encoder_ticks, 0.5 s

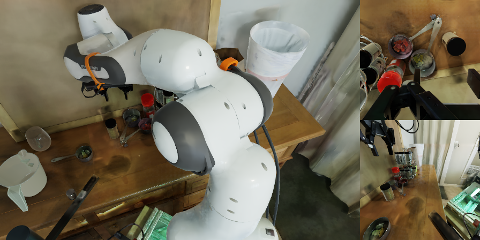R joints 25 8 39 -108 -8 115 32, 284 521 227, 3 1 -100, -58 81 -1, 66. Camera -186 25 898, 56 28 -78, 46 -89 2
2334,2143,2490,817,1955,3355,2412,66

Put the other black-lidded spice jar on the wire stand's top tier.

2376,2220,2496,793,1901,3440,2458,66
